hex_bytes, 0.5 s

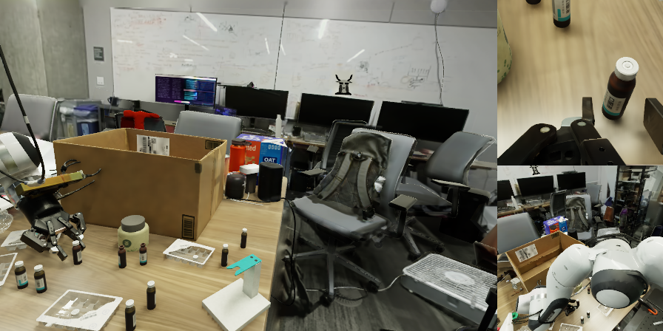R -414 419 547, 72 61 -33, -40 -2 -92, 38. Camera 449, 2 27 96, 100 -9 0

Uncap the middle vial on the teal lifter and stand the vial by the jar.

7F380F8518008008008AE
